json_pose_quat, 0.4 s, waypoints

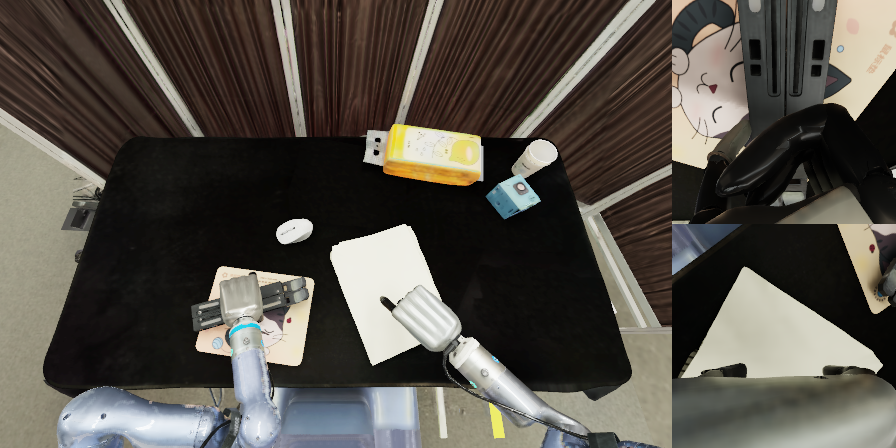R 317 -152 115, 4 30 -95, 58 77 26, 71, tips -21 82 131, -33 139 142, -31 78 86, -48 80 77, -59 82 57. L 343 179 42, 5 -17 -98, 95 30 0, 59, tips 9 88 124, 27 140 142, 27 84 83, 38 88 64, 54 84 55. Camera 266 -18 749, 37 1 -93, 2 -100 0
{"right": {"position": [0.317, -0.152, 0.115], "rotation": [0.029, -0.306, -0.940, -0.148], "gripper": 0.071, "thumb": [-0.021, 0.082, 0.131], "index": [-0.033, 0.139, 0.142], "middle": [-0.031, 0.078, 0.086], "ring": [-0.048, 0.080, 0.077], "little": [-0.059, 0.082, 0.057]}, "left": {"position": [0.343, 0.179, 0.042], "rotation": [0.071, 0.589, 0.803, -0.055], "gripper": 0.059, "thumb": [0.009, 0.088, 0.124], "index": [0.027, 0.140, 0.142], "middle": [0.027, 0.084, 0.083], "ring": [0.038, 0.088, 0.064], "little": [0.054, 0.084, 0.055]}}

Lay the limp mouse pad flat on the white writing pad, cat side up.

{"right": {"position": [0.308, -0.029, 0.084], "rotation": [0.055, -0.142, -0.986, -0.062], "gripper": 0.055, "thumb": [-0.019, 0.087, 0.127], "index": [-0.034, 0.133, 0.142]}, "left": {"position": [0.386, 0.263, 0.077], "rotation": [0.063, 0.709, 0.700, -0.059], "gripper": 0.042}}
